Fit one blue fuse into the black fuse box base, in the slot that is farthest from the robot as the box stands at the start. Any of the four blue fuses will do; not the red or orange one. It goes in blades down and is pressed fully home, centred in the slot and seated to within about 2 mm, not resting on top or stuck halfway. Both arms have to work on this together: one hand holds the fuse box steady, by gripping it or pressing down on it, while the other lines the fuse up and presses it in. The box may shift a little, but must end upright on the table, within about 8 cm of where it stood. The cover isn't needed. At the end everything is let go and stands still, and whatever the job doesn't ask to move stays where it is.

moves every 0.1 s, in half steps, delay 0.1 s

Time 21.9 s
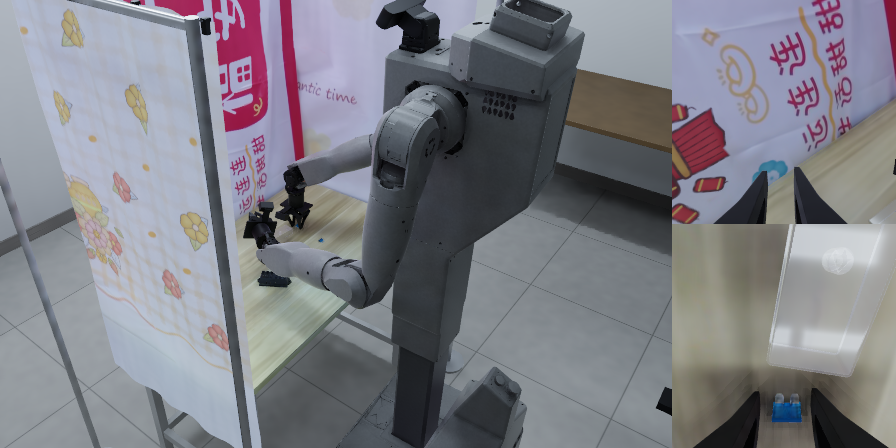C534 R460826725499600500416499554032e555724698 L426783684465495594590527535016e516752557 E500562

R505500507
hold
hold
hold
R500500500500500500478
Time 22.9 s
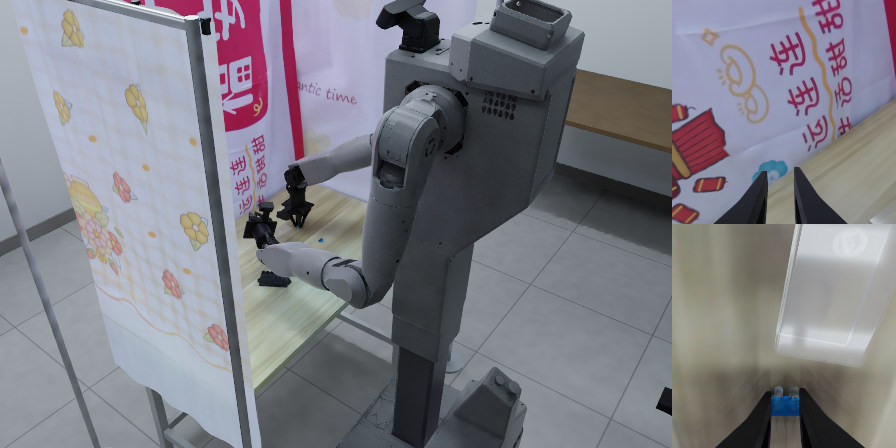C534 R462826725500600500416500554017e556724699 L426783684465495594590527535016e516752557 E500562

R494500502
R494500502
R494500502
R494500502
R494500502
R494500502
R494500502
R496500501
R494490502
R496480501
R499462498
R497450495
R495464493
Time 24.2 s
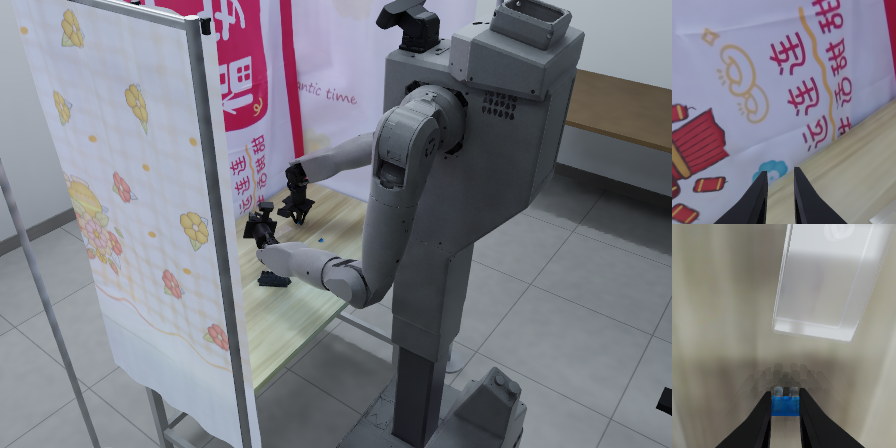C534 R462822726499600502416498555017e559724701 L426783684465495594590527535016e516752557 E500562

R495484496
R495494493
R495494493
R494494492
R494494495
R495496493
R497498495
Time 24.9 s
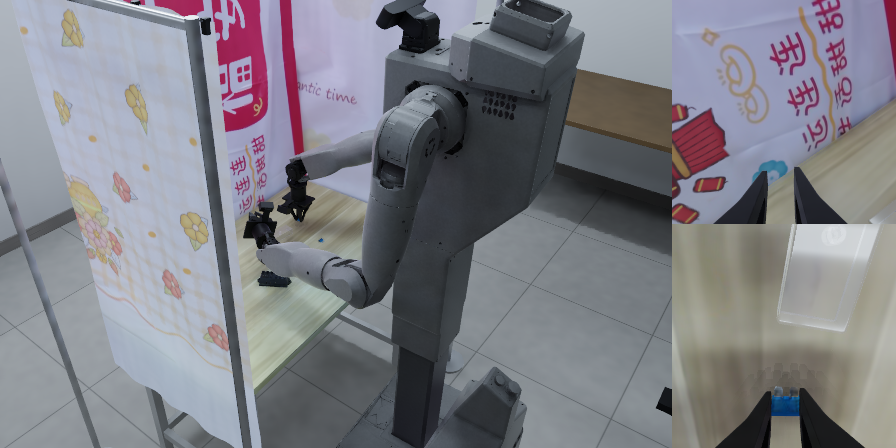C534 R462819726499600501416498554017e561723703 L426783684465495594590527535016e516752557 E500562

R498498497
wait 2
R488484494490508507490 L502502506
R477466489482518516490 L504502509
R475466489477522519490 L505502514
R485480496477524519490 L507500517
R491490494478524518490 L508500519
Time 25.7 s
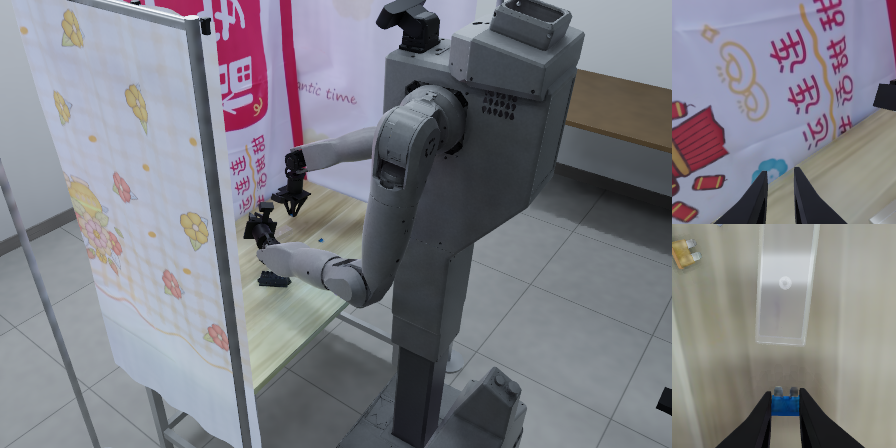C534 R455811724487598489423497564017e562724703 L426784684465496593590527535016e516752558 E500562

R499498488477522516490 L507500517497500500500
R495496486477522516490 L507500517
R489490488476522517490 L507498517
R487488489476522517490 L507498517
R485490489478522518490 L507498517
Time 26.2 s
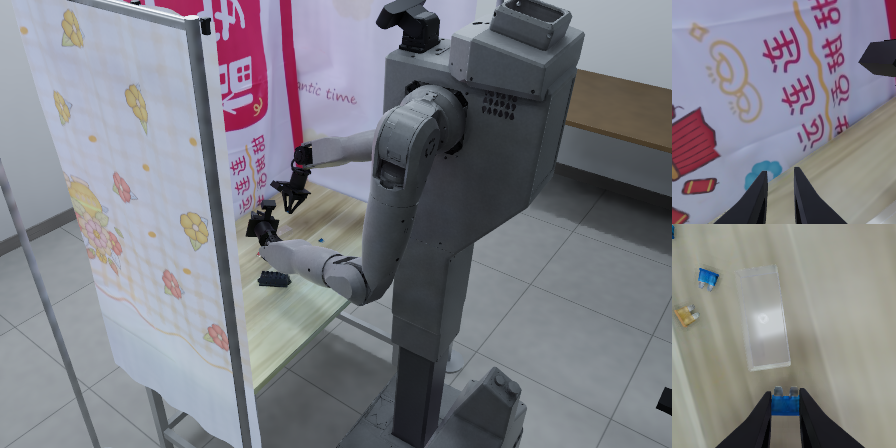C534 R452807724467591473440502580017e568728701 L428784688464497593590527535016e516752560 E500562

R487494485478520518490 L507500517
R484494477476520517490 L506500518
R484492477474520518490 L504500517
R482490481475522520490 L504500517498502501500
R483490483477522519490 L503498518
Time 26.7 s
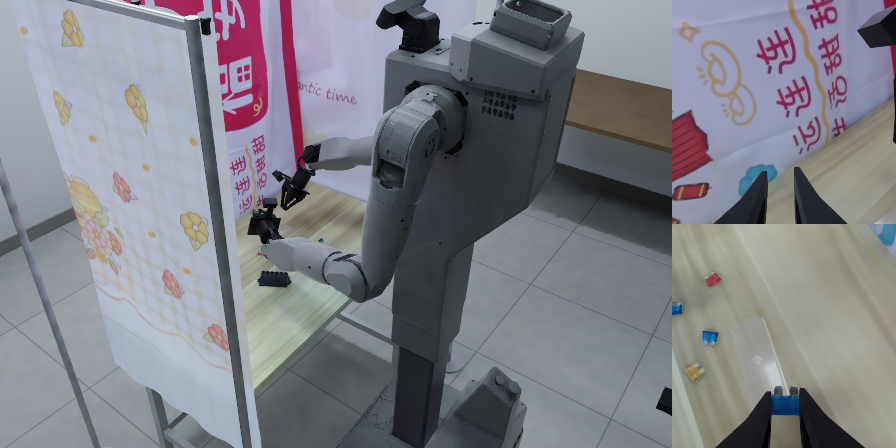C534 R448803723446576465456510589017e571732697 L429785691464497593590527535016e516751562 E500562

R485492479474520516490 L502498516
R482492478472518515490 L502498516
R480490482472518515490 L502500516
R481490484470518514490 L502498516
R483492483470518514490 L503498515e488498504
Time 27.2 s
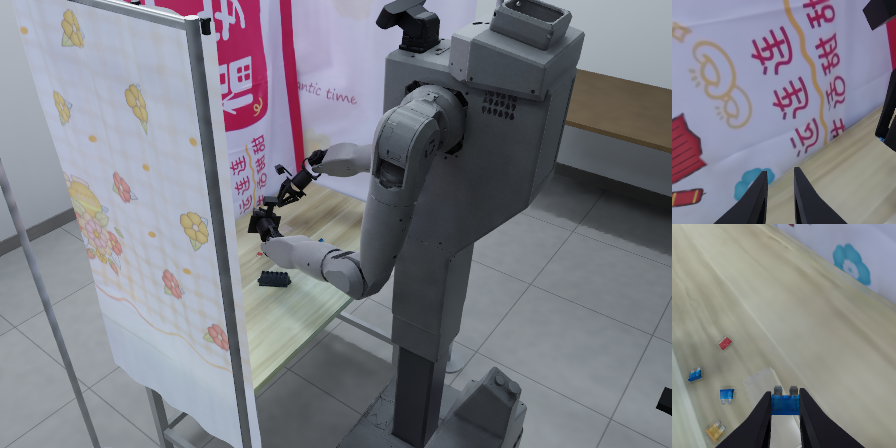C534 R443798721429558460470527592017e572737690 L429785694465498594590528534016e515751565 E500562

R482494481466516511490 L500498514e487498502
R481492479465514510490 L498498511
R478490483465512510490 L493498507
R480488485465512510490 L493498507
R480492485464510508490 L493498507
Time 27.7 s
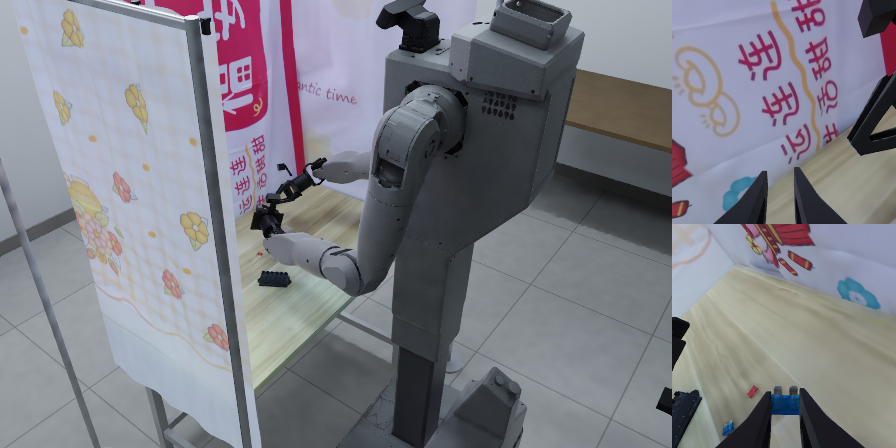C534 R439795719418537457478550584017e567739683 L431785698466498594590528533016e514750566 E500562

R478488483463508507490 L493498507
R478492486463508504490 L496498508
R473482490464508508490 L496498508
R474478491464508508490 L497496510
R475482489463508507490 L497496510e488498501
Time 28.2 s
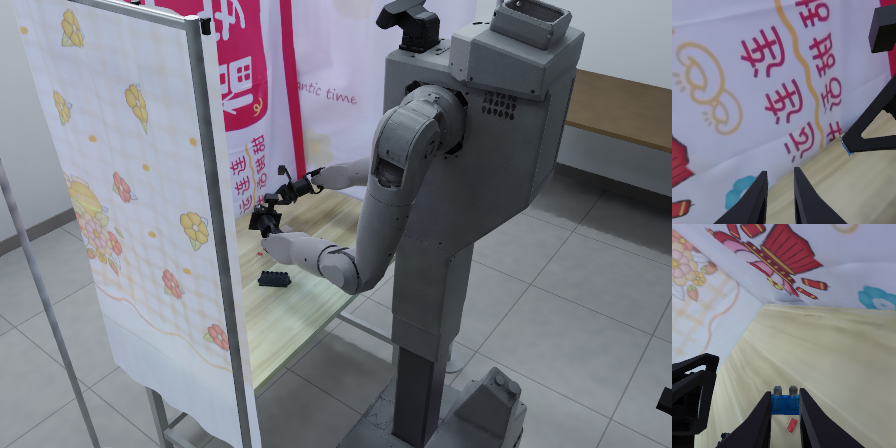C534 R435792717413517455481574565017e560738679 L429786699466499594590528533016e512750568 E500562

R476486487463508507490 L498496511e487498499
R476488487463508507490 L497496510
R476486487463506507490 L496498505
R476484487463506507490 L495500503
R475482489463508507490 L496498505
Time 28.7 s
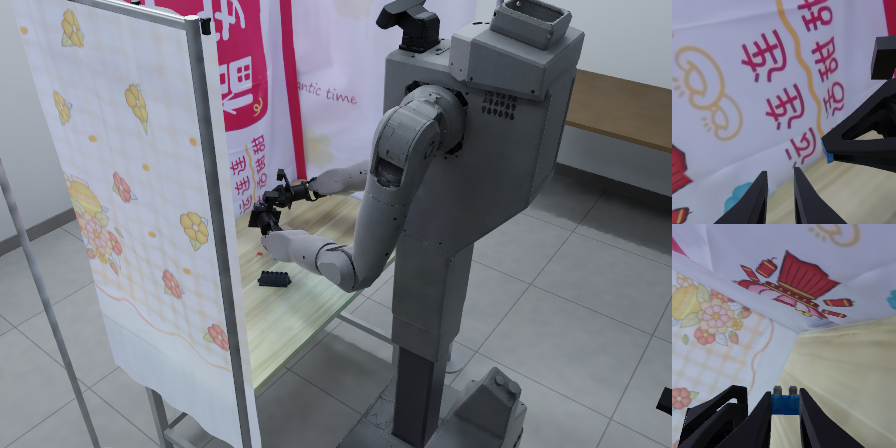C534 R431789715409498459480590539017e551736676 L428785701465498594590528534016e511749569 E500562

R475482489463508507490 L495496506
R478486486466506507490 L496496505
R479486488469506508490 L496498505
R483488493476504505490 L498498504
R483488493479504505490 L498498504
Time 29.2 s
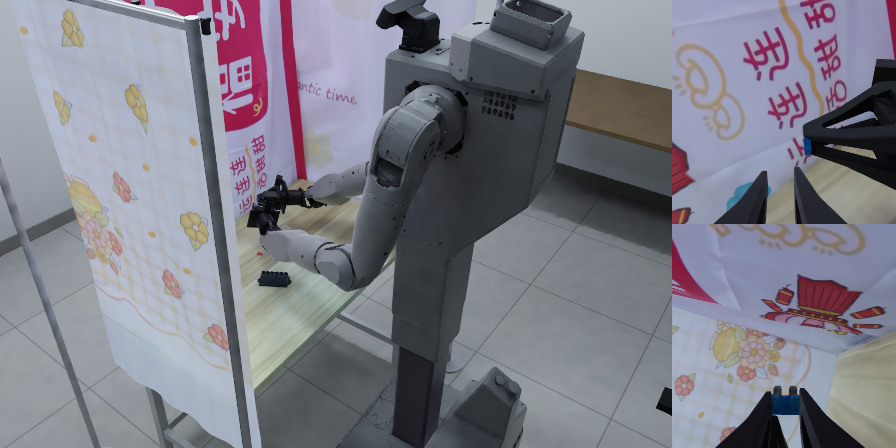C534 R427786714407481468476596512017e544733673 L427785701465498594590528534016e510749570 E500562

R484488494478504503490 L498498504
R484488492476504505490 L497498507e486498498
R489494491485502503490 L499498506e488498496
R493498493 L499496506
R497496500 L494498502
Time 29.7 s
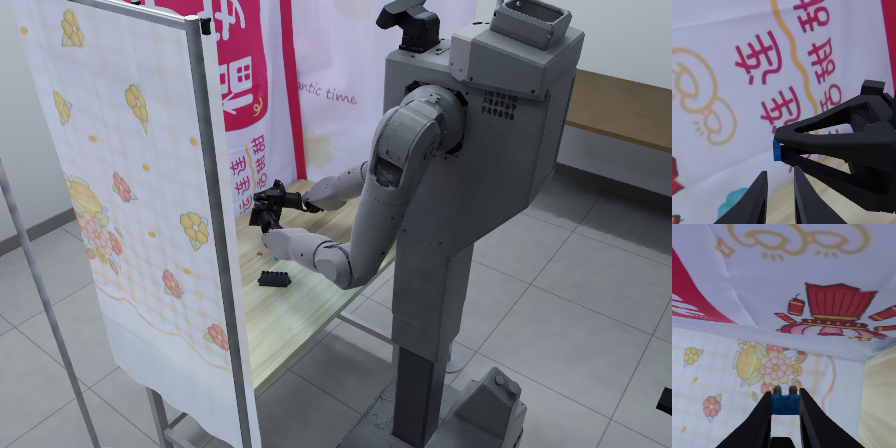C534 R424785713407474475474596498017e540731672 L429785704466498594590527533017e509749570 E500562

R498496501 L493498500
L494496499
L496498501
L497498500
L497498500
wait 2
L491500509
L484502516499498498500
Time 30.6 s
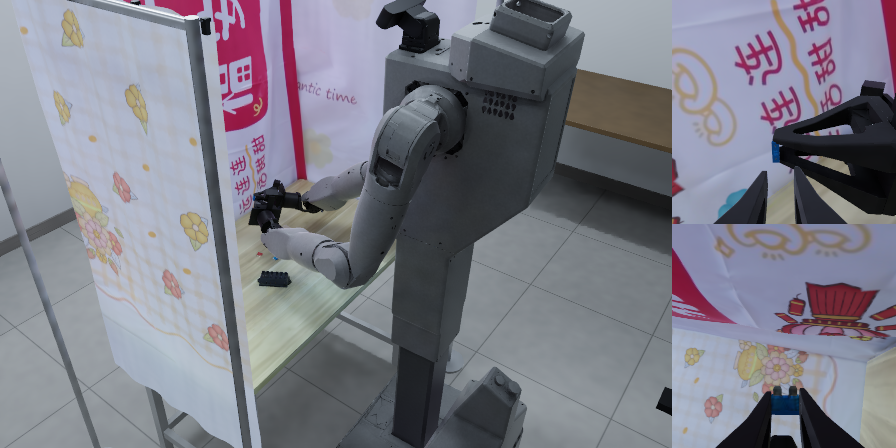C534 R424785713407474475474596497017e540731672 L428785704466498594590528533017e508748571 E500562

L482500520
L490496514
L499498516
L500502517
L500502517
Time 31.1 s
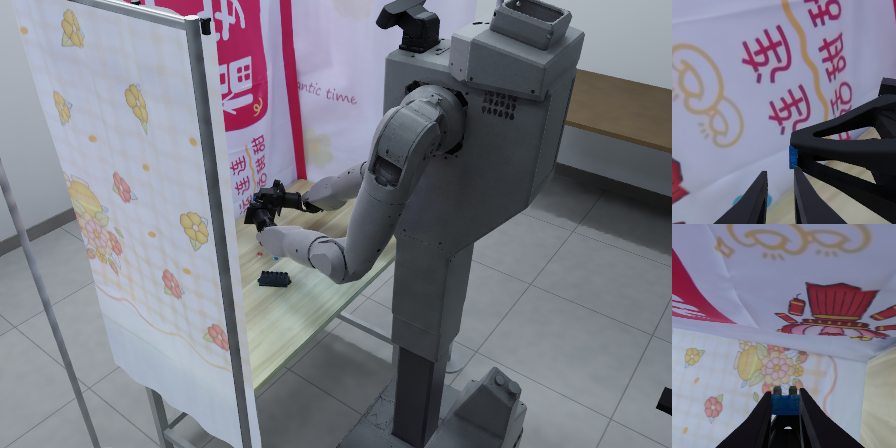C534 R424785713407474475474596497017e540731672 L424785706465499594590528534017e505747574 E500562

L499496520
L499496520e484492512
L500498514e485494506
L503498508
L504502502
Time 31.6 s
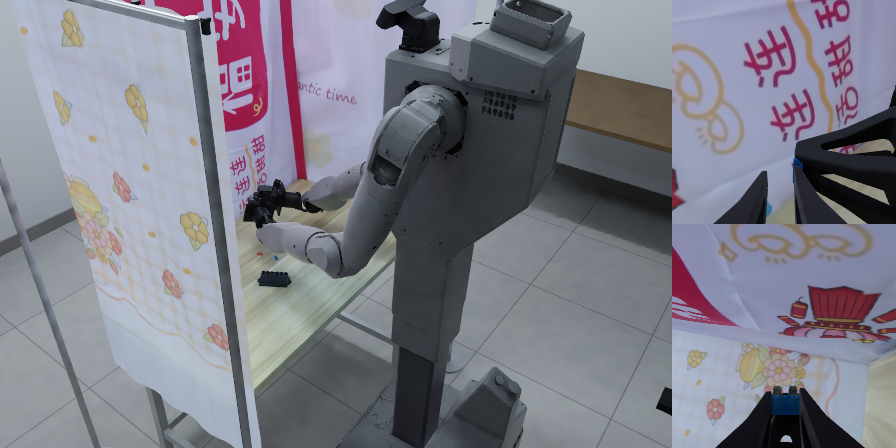C534 R424784713407473476473596497017e540731672 L423784709464498593590527536017e503745577 E500562

L504502502
L504502502
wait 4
L506500498
L510502493
L513506494
L518506497
L510506497
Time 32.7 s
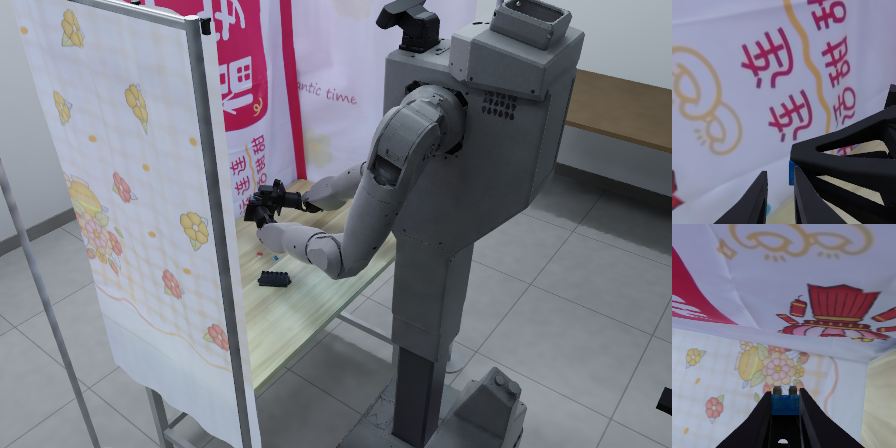C534 R424784713407473475473596497017e540731672 L424784709464498593590527535017e503746577 E500562

L504506502
L496504505
L496500505
L496498501
L498496501
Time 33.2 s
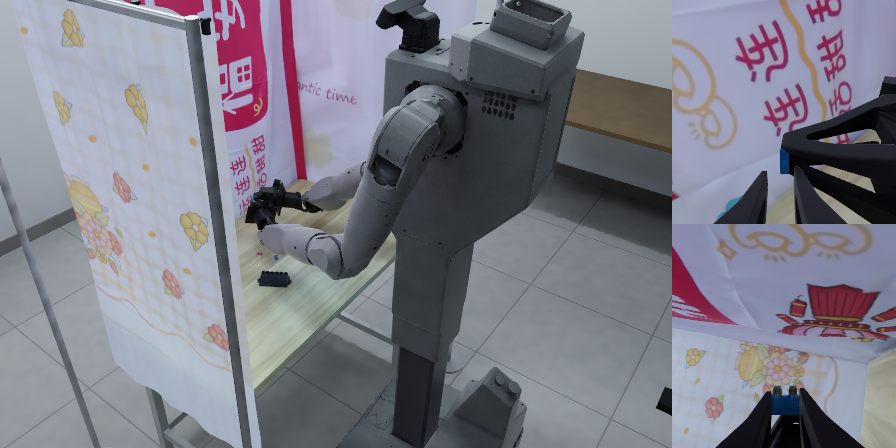C534 R424784713407473475473596497017e540731672 L424786709465499594590527534017e504746577 E500562

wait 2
L501496504
L503494508
L501494512
L498496511
L497494510
L499496506
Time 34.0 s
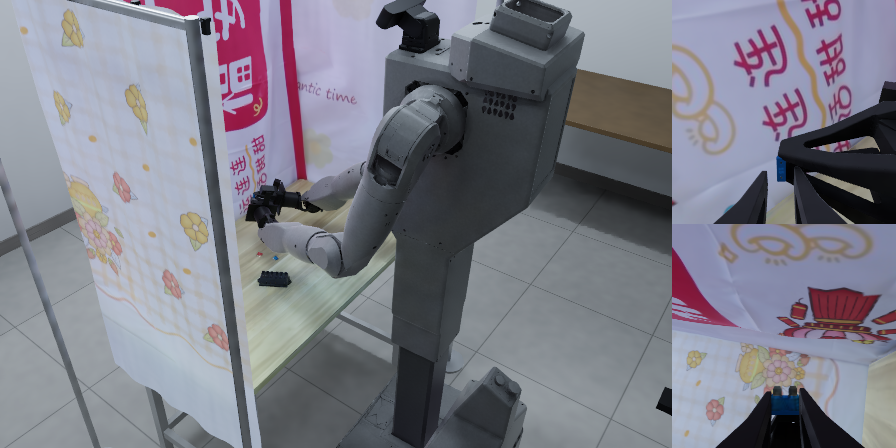C534 R424784714407473476473596497017e540731672 L425785710464499593590527535017e504745578 E500562

L501496504
L502498503
L501498504
hold
hold
hold
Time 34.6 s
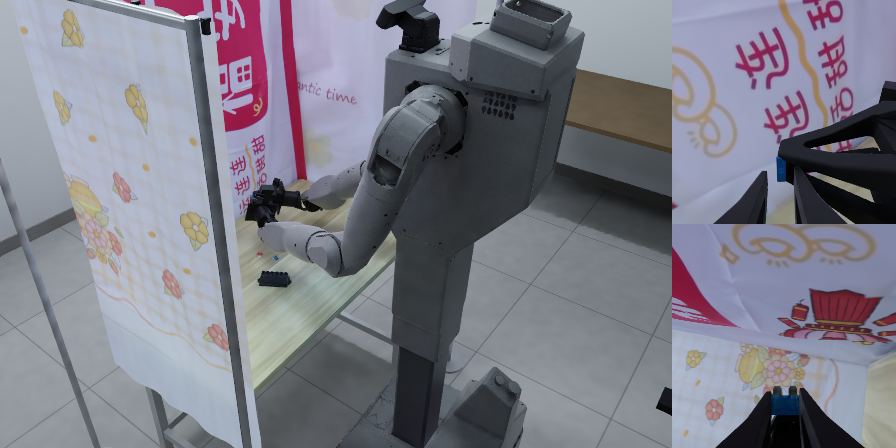C534 R424783714407473476473596498017e539731672 L424785711464498593590527535017e503745578 E500562

hold
hold
L500496500
L503494500
L502498499500500500494
L500500500500500500494
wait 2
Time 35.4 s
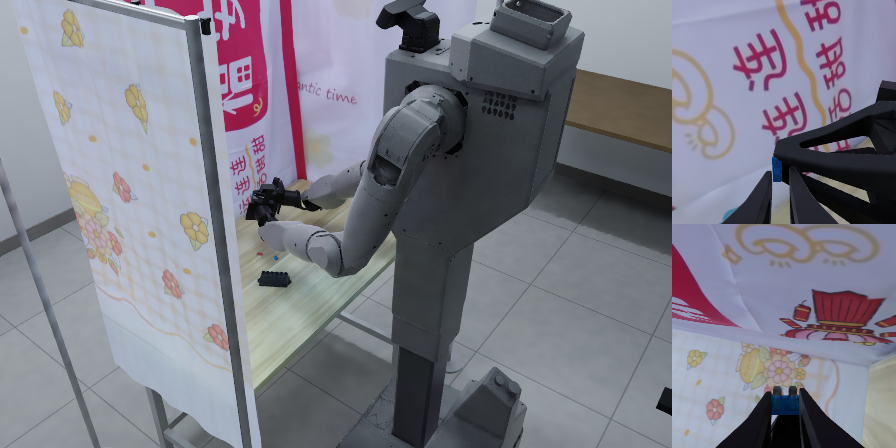C534 R424783714407473475473596498017e539731672 L425784711465499593590527534011e504745578 E500562

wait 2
L499496498
L497492500
L497494500
L498494497
L498496497
L498496497
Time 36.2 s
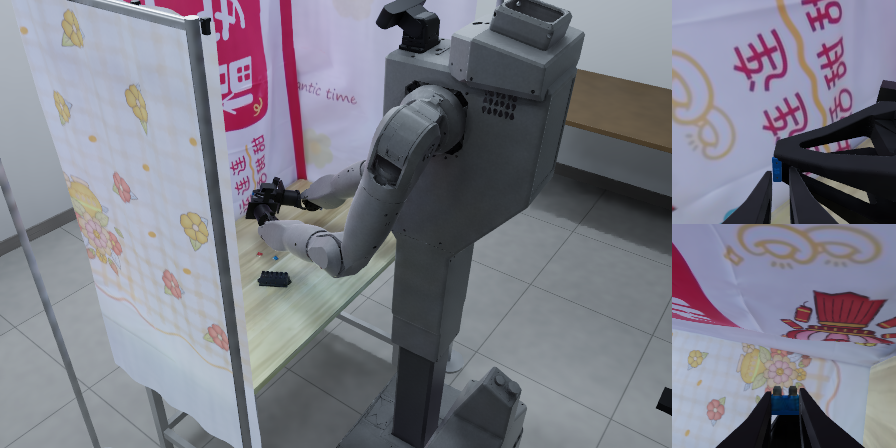C534 R424782714407472476472596498017e539731672 L425784712464499593590527535011e504745578 E500562

L498498497
L498498497
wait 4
L497496500
L493494497
L492494499
L490494500
R501500504 L493496500
L494496502
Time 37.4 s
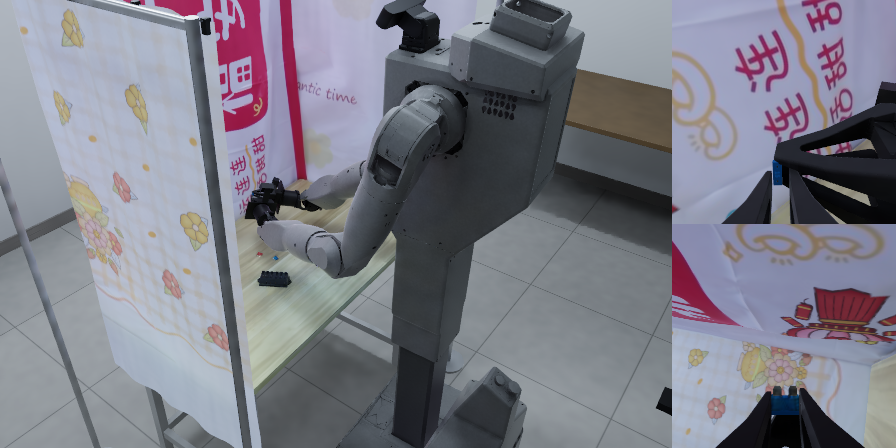C534 R423782714407472475472596497017e539731672 L424783711465499594590528534011e503745577 E500562

L496496501
L496496501
L496496501
L496496501
L497496502
L497496502
L496496501
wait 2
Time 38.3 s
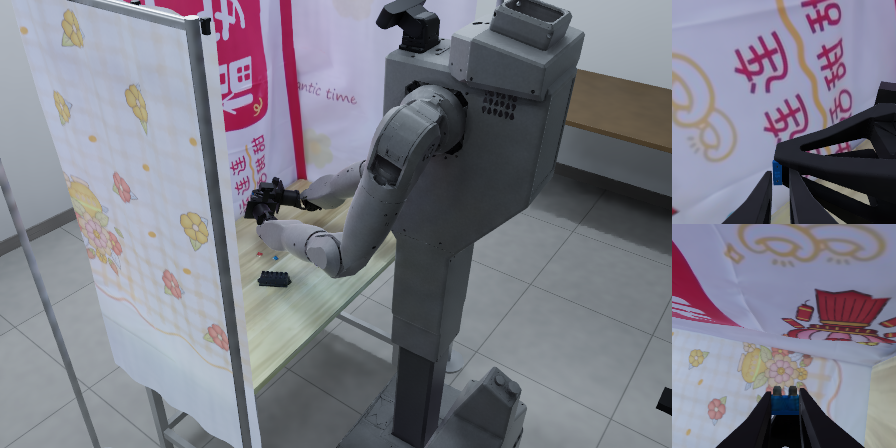C534 R423782714407472475472596498017e539731672 L424783711465500594590528533011e503745577 E500562

hold
hold
L497498500
L493498497
L492498499
L490498500
L493498500
L494498499
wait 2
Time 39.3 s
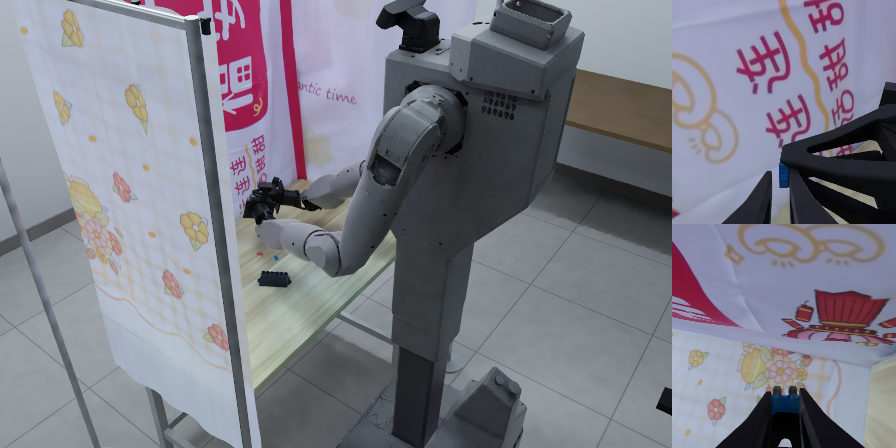C534 R423782714407472475472596498017e539731672 L423783712466500594590528533011e502745578 E500562

L499500498500500500490
L500500500500500500490
L497498500
L496498498
L496498498
L496498498
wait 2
L500502497
L505506497
R502500499500500500514 L505504497
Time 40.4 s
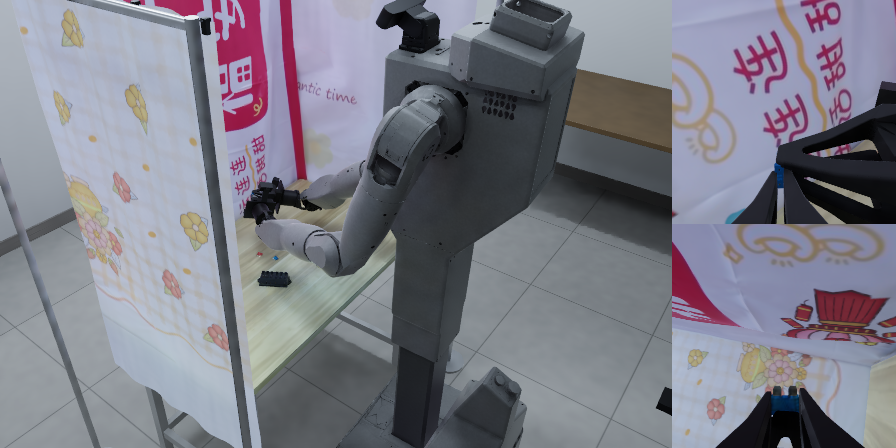C534 R423782714407473475472596498017e539731672 L424783712466500594590528533005e502745578 E500562

R501500502498500501513 L503504498
R501500502498500501510 L504504499
R495490506 L514512502
R491480509 L517518500497504500497
R493484507 L517520500496504498497
